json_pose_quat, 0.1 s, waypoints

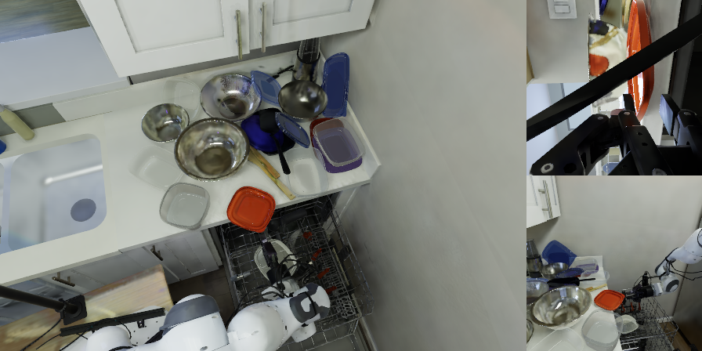R 506 250 22, -2 100 -2, -3 -2 -100, 30. Camera 360 -75 1187, 19 42 -89, 92 -38 1
{"arm": {"position": [0.506, 0.250, 0.022], "rotation": [0.699, -0.715, 0.005, 0.016], "gripper": 0.030}}

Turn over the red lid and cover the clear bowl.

{"arm": {"position": [0.512, 0.263, 0.020], "rotation": [0.707, -0.707, 0.005, -0.003]}}
